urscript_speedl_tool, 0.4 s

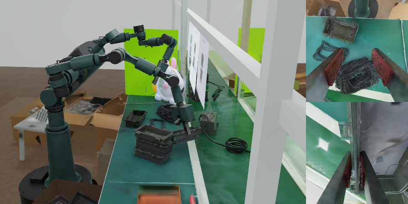R 178 704 1483, 28 94 -19, -46 30 84, 9. L 10 587 1981, -43 89 -14, -10 11 99, 38. Camera 814, 0 34 94, 100 0 0

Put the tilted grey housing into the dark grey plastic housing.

speedl(in_tool([0.011, 0.062, -0.137, 0.00, 0.00, 0.00]), a=5) # right
rq_move(255) # right
speedl(in_tool([0.000, 0.000, 0.000, 0.00, 0.00, 0.00]), a=5) # left
rq_move(144) # left
